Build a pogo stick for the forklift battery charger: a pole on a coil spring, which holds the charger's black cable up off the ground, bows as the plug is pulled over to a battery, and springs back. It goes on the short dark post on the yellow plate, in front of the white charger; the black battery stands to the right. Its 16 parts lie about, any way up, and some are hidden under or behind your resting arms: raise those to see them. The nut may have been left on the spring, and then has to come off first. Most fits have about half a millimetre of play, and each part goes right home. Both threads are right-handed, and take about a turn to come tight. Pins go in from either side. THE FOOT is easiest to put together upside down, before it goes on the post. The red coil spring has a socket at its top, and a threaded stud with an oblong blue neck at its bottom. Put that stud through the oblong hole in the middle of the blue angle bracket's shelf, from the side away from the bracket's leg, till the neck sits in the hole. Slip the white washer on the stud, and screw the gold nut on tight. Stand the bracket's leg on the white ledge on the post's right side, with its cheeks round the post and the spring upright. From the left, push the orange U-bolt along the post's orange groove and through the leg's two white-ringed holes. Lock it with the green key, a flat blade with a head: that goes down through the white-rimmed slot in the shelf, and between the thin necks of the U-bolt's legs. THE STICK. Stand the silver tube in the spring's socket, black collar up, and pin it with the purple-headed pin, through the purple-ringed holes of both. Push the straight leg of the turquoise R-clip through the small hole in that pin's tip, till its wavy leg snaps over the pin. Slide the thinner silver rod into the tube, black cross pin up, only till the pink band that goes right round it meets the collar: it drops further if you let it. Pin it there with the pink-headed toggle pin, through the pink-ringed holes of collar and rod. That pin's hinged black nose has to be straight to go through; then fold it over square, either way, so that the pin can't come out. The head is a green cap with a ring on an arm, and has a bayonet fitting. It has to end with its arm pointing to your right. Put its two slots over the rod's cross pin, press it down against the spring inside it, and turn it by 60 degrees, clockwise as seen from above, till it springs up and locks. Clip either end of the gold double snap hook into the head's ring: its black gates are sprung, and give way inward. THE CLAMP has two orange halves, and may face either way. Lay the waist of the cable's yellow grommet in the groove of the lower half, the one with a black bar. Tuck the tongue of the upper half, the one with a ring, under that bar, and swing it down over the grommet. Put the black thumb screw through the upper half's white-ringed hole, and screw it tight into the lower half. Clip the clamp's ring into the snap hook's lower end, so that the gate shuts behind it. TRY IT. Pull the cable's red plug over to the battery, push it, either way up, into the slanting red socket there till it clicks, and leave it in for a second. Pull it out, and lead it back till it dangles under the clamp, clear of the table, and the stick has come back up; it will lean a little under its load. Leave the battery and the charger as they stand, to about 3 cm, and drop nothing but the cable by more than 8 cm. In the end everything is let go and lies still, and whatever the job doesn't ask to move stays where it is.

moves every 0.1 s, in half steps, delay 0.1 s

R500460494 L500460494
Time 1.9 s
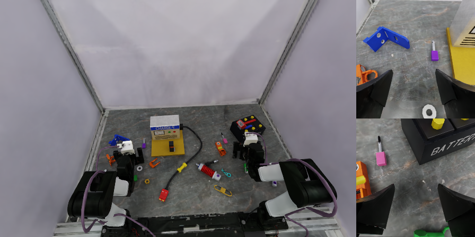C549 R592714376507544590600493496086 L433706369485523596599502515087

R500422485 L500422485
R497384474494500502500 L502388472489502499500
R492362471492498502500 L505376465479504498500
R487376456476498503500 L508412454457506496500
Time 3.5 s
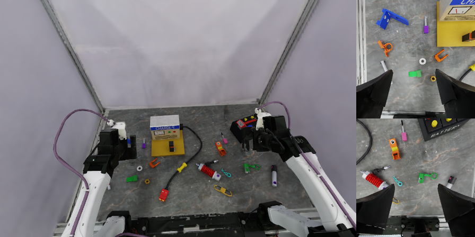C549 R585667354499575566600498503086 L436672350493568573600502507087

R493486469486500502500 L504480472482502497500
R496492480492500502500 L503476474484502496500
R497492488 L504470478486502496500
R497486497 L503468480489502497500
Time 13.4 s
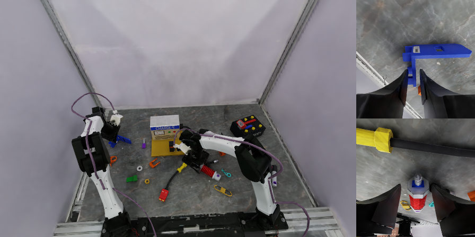C549 R528719350498600500558501581055 L400715393513594531592500461019

R502502499499500498460 L499498498502500499486
R501502498498500499460 L502498499502502499495
R501502498498500499460 L502498499502502501495
R501502498498500499460 L502498499502502501495
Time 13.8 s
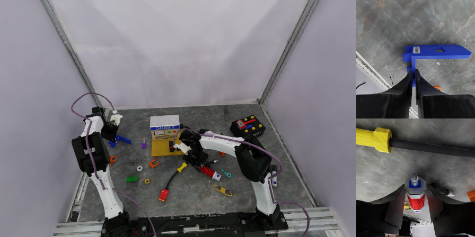C549 R529719350498600500558501581041 L400715393513594531592500461006

hold
hold
R502456499 L506458492
R500412500 L515416485
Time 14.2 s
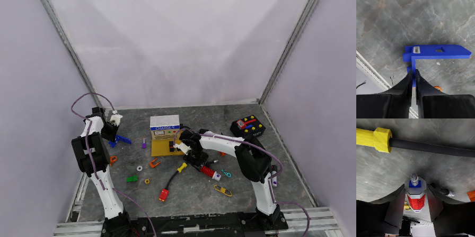C549 R529719350498600500558501581041 L400715393513594532592501461006

R484378503509498502490 L536386465
R470360504520496505490 L551354454
R477392498518496505490 L544366473509500504495
R473408493526496505490 L547382470507500502495
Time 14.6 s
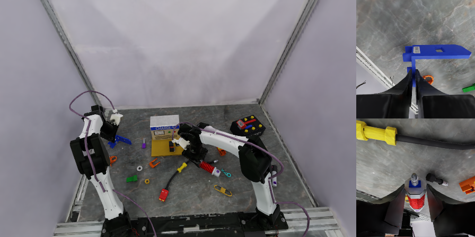C549 R527710352498600500558501582041 L403708388514595528592498460006

R467422493533496505490 L547414459
R458426500540498507490 L546430451495496497495
R450426506545498512490 L551418448498494499495
R444424516551500517490 L554404449
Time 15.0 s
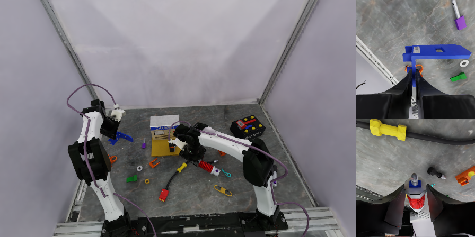C549 R523702349500600509554492584041 L410693383514594531591500459006

R444424522554502520490 L554402449
R438424524559502523490 L539428462
R434424523563504523490 L522454475
R429428522565506525490 L509474487
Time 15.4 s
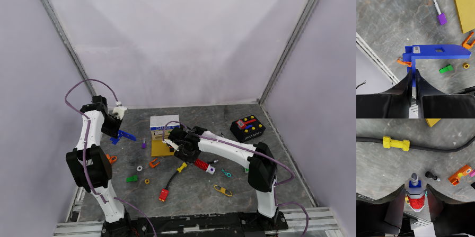C549 R516696350495596528553479582041 L417682378513594532591501459006

R428428523568508528490 L503482495
R427426527570510534490 L501480498
R429424529571512538490 L502480499
R428420531570516542490 L502480501
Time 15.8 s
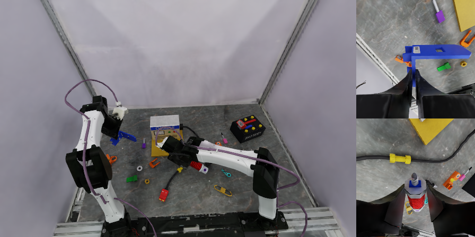C549 R508693349489587549553463577041 L418682376513594530592500460006

R426416532572518546490 L501480504
R428416531571520550490 L500482506
R430414531569522553490 L500484506
R433412528567524558490 L501490504
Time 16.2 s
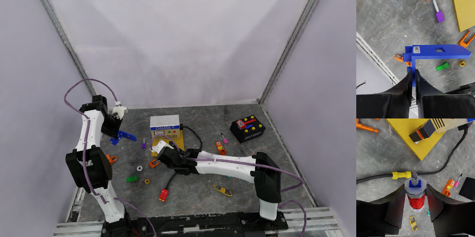C549 R501692350483573566557453567041 L418681376513594530592500461006

R435408527566526562490 L501492502
R438412524563528567490 L501496502
R443418520559530568490
R449424519555530569490
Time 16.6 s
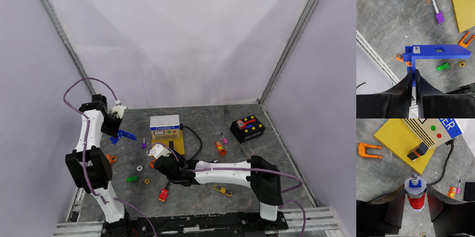C549 R492691352477550583570449550041 L418680376513594532592501461006

R453434516553532568490
R460450514547532568490
R467462508542532567490
R478458504533526555490
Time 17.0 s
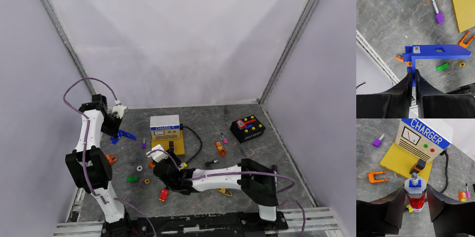C549 R486689354477527593585459533041 L418680376513594532592501461006

R484454503529526556490
R489452499524526555490
R491458496524524554490
R496472493519522551490
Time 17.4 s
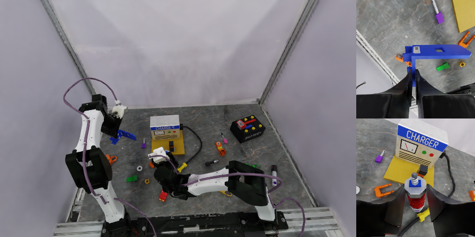C549 R483689355481514597593470522041 L418680376513594532592501461006

R497478490517520551490
R499480490515520552490
R501476489513516544490
R501472487510512535490
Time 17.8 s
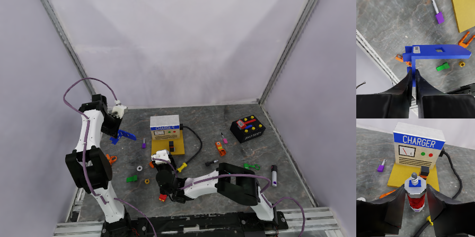C549 R483690356489504599598485512041 L418680376513594532592501461006

R499466488508506527490
R498466486507504523490
R496470487506502519490
R496474487505500517490
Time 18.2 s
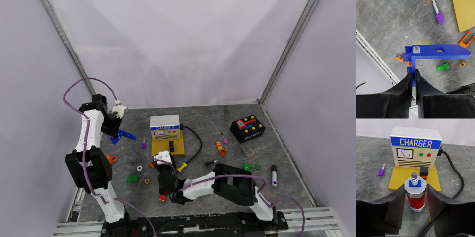C549 R483689356493501600599492508041 L418680376513594532592501461006

R495478489504500513490
R496482493503500512490
R499488498502500508490
R501492502
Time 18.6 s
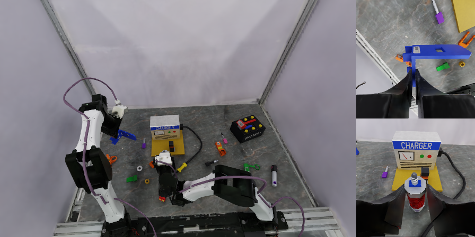C549 R483687354493499600600497507041 L418680376513594532592501461006

R499496502
hold
hold
hold
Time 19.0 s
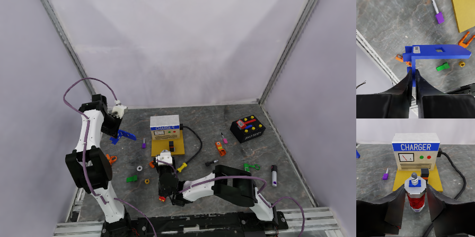C549 R483686354494499600600499506041 L418680376513594532592501461006

R498502501499486498490 L530496496505492494495
R499502502499476498490 L559490489511486488495
R496500501498468499490 L577488484515480485495
R492484502497462505490 L591484476517476480495
R490464507499460513490 L593482482521472477495
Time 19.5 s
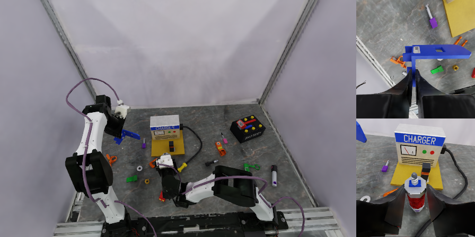C549 R483692353484501599598492516041 L425678375513592537594500465006

R490460509501462516490 L583490486518472476495
R490466509500462515490 L588494489518470474495
R487470506498460515490 L591496490518470474495
R488466503499462517490 L585498490516470475495
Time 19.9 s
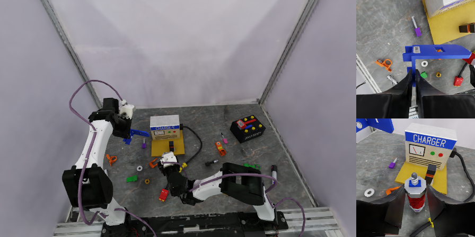C549 R483692354467503594594492533041 L438675372516587547597495475006

R488460503499460517490 L585494490516468477495
R488458501499460519490 L581490493519466478495
R488458501499460519490 L575496493517466480495
R488458501499460519490 L575496493519466478495
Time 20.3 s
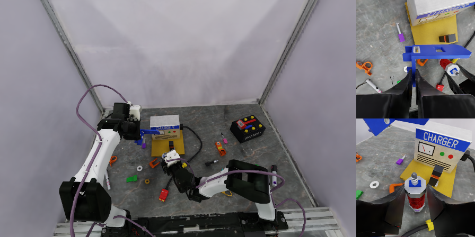C549 R483693354450505587586492550041 L452672370520580556598487485006

R487454499499462519490 L565496496517464480495
R487452498499464519490 L558498500515466481495
R489454497499470519490 L545498504515470485495
R489454497499464519490 L521504507509476489495
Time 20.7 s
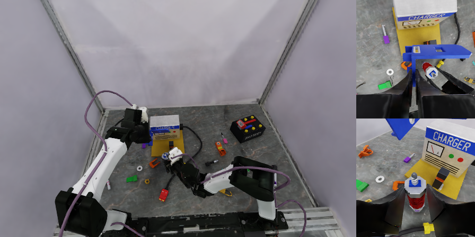C549 R483694354438507578578494562041 L464671367520575563598479493006

R491456496499456519490 L502508508507482494495
R493456498499448519490 L492512509503486497495
R493456496499444519490 L493514504502490499495
R491458490501442516490 L492516502500492500495
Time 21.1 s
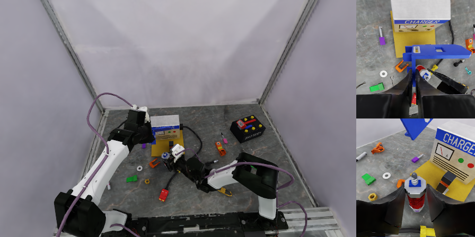C549 R482694355423508564564497577041 L467669368519571568597475499006

R489460484501440516490 L494516502501494502495
R488460481501438516490 L496514501
R490462480500436515490 L497506503
R488462481500436515490
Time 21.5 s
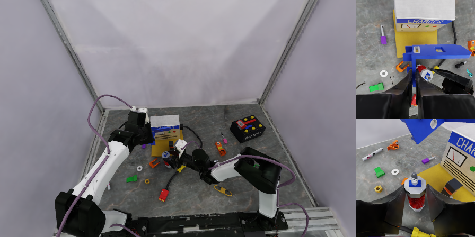C549 R483694356410507542543501590041 L466671368516572568597476502006

R485464484500436515490
R482468487499436513490
R484474488499436511490
R488486487498440509490
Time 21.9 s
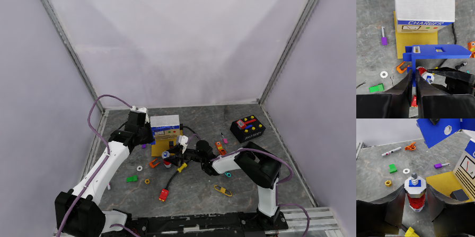C549 R482692355401504516516503599041 L466671368516571569597476502006

R492496488498446507490
R495502489497462505490
R497506490499476502490
R499504496499486504490
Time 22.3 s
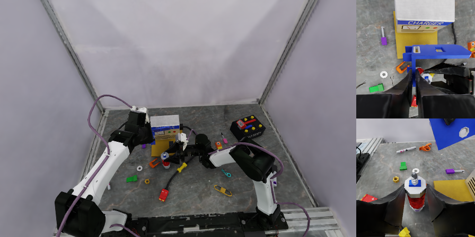C549 R481693354400502494494504600041 L466671368516571569597476502006

R497496503499492504490
R496498509
R497504511
R497504511
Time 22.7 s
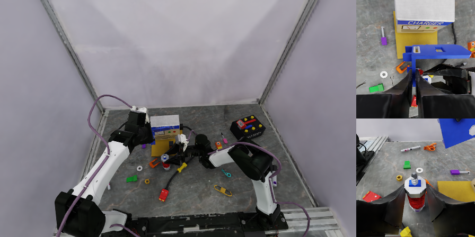C549 R481694352401501490490503599041 L466671368516571569597476502006

R498504513
R498504513
R498504513
R498504513
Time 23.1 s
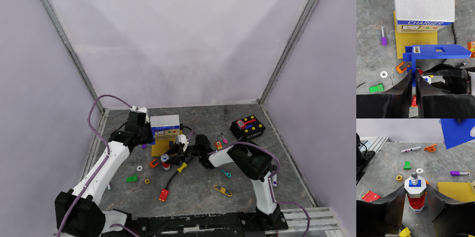C549 R481694352401500489489502599041 L466671368516571569597476502006

R498504513
R499504513
R500504508
R502504506
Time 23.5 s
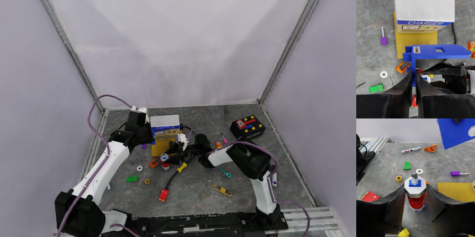C549 R481694353401500488488504599041 L466671368516571569597476502006

R501504504
R501504504
R501504502
R501504502
R501504502
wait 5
R501502502500502500520
R501502502500502500520
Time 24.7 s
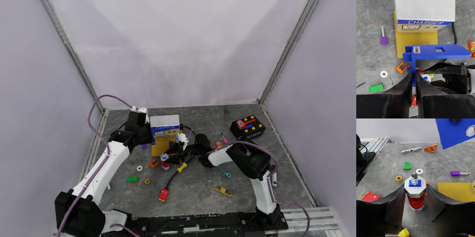C549 R481694353401500488488504599041 L466671368516571569597476502006

R501502502500502500520
hold
R501494496
R501494496
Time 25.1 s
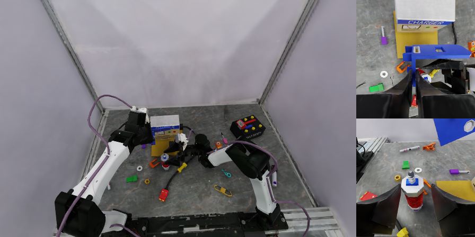C549 R481695354401500490490505599060 L466671368516571569597476502006

R501494496
R527480499500500500500
R554468501498500499500
R575456501496500499500
R586450502482504497500
R585454498471504494500
R581472491457506489495
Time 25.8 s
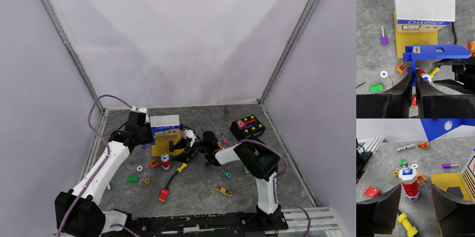C549 R491691358400501495495508600060 L466671368516571569597476502006

R578486488446506486495
R575492487441508484494
R572490483439508484500
R572486481439508484500
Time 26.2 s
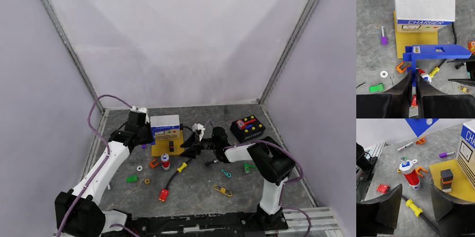C549 R503688360400505502504527596054 L466671368516571569597476502006

R569486478439508484500
R566486477437508483495
R564488475435508483495
R559486475435508483494
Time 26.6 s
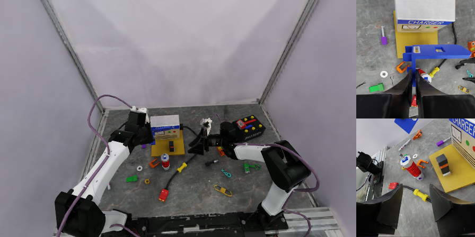C549 R514686362401513509514549586051 L466671368516571569597476502006

R556478478437508485500
R551466481440508486495 L527492494507492494495
R546458480442510488500 L553484489513484488495
R544456479441510490495 L575482485518478482495
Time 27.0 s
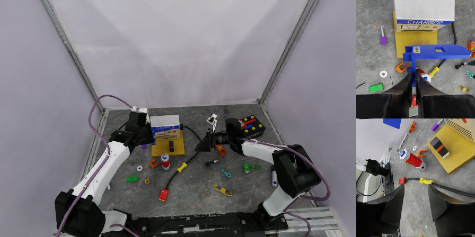C549 R523685362404524512526568568045 L468671367516571569597476502006

R541458476441510490500 L576476490523470479495
R538458479440510488500 L566478500527462478495
R533458478440510488500 L564482506529456477495
R529456479440512488495 L564492506530456475495
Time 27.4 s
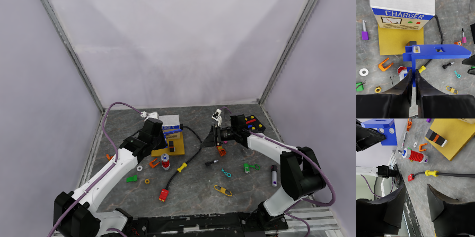C549 R529680363406533512535581548042 L482671362517565574595469505006

R528460482438514489495 L563494509532454474495
R526464482436514487494 L562504511532454474495
R521468488435516485500 L560510514530454475495
R516474489433516486500 L558522514528454475495
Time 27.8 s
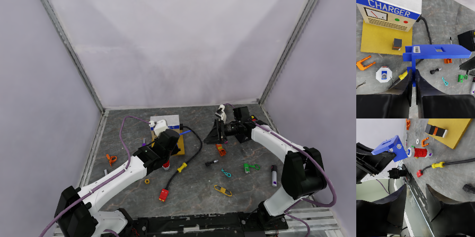C549 R533673364409541511542587526036 L495673359513555582591460513006

R512480490433516484500 L556530513528454475495
R508480491431516485495 L530516516524462481495
R505476494433518484495 L508502521518470484495
R499474496433518486494 L488488524513476488495
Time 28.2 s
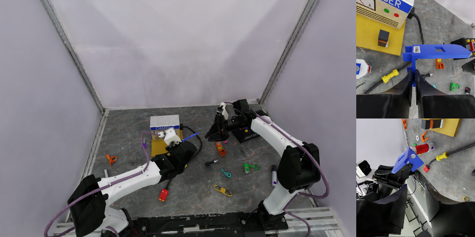C549 R534669366413549507550587501033 L506678357507548588586452519006

R495474497433518486500 L483486521512480492495
R488474501433518486500 L484494517507484496495
R482476503431518485500 L484496515506486498495
R475478501431518485500 L487500512504490499495
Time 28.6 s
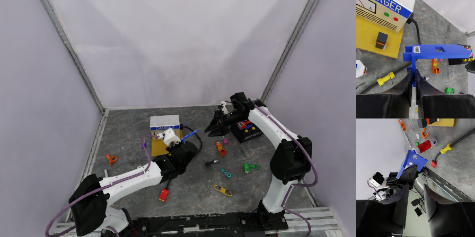C549 R534664370417556502554581476029 L506677359504544590582448522006

R473478500435516485500 L490502509502494501495
R472484489445512489500 L493506506
R473486485454508491500 L496508501
R477490484458506493500 L499508498
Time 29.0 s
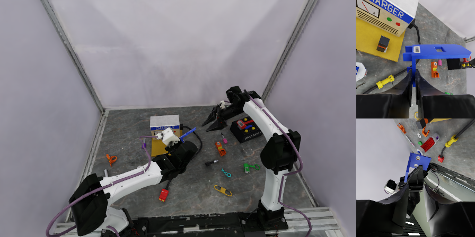C549 R531662375420560497555571457029 L504676360501542591581447524006

R476490488465506494500 L499504498
R476490488467504495500
R477492486469504494500
R477490486472502496500
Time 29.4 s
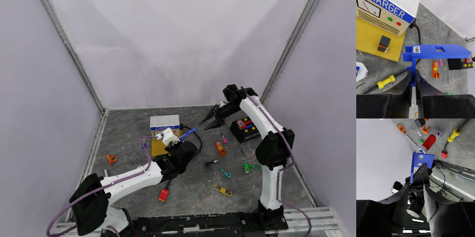C549 R529661377422562493556563446029 L504677360500542591581447524006

R478492488472504496500
R481492485476502496500
R484496482479500498500
R489496476483498499500
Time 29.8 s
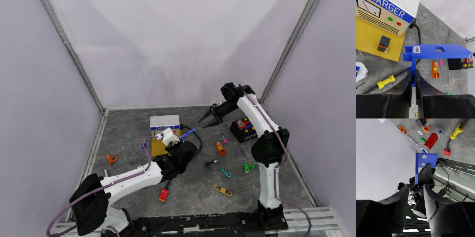C549 R527660378423563491555559441029 L504677360500542591581447524006

R489496476485498500500
R489496478485498500500
R489496478487498499500
R491496482490498501500
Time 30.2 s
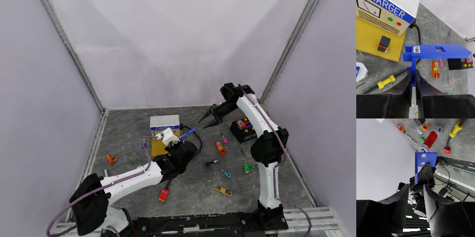C549 R527660378423563489555557439029 L504677360500542591581447524006

R492496488492498500500
R496496495
R498496499
hold
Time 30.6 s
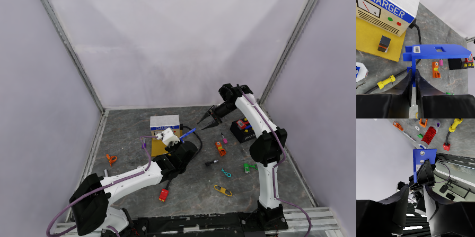C549 R526660375424564486557553437029 L504677360500542591582448524006

hold
hold
R488502495502502506500
R478506488502504508500
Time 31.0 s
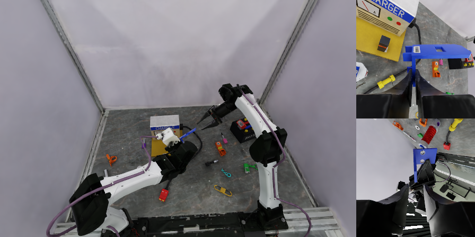C549 R526660375424563485556553437029 L504677360501542591582448524006

R468512484504504507500
R466494483510504507500
R473470491517502510500
R480468495519502509500
